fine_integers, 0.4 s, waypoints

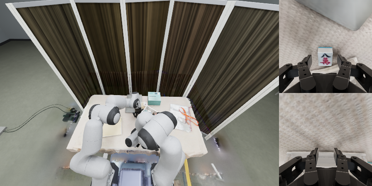R 327 -100 23, 52 -40 -76, 60 80 -1, 34. L 519 -54 31, -33 -15 -93, 44 -90 -1, 55. Camera -118 -63 1147, 68 1 -74, 1 -100 0
32697,-10039,2339,7714,23314,-2985,3419,51947,-5389,3147,29400,6754,-5507,5524

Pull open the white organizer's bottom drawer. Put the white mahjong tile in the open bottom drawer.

34430,-11199,2409,7933,22968,-2983,3371,52064,-5563,2505,29337,6826,-5177,5500
